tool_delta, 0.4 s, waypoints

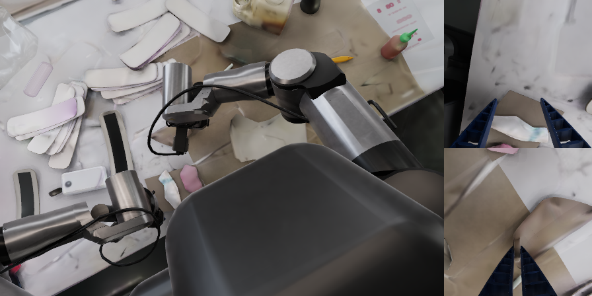R -101 867 224, 0 100 0, -99 0 12, 8. L -216 862 -39, -11 99 -11, -72 0 69, 63. Camera 905, 0 99 17, 100 0 0

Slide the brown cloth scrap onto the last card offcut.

R500490499500500499492 L500500501500500500501
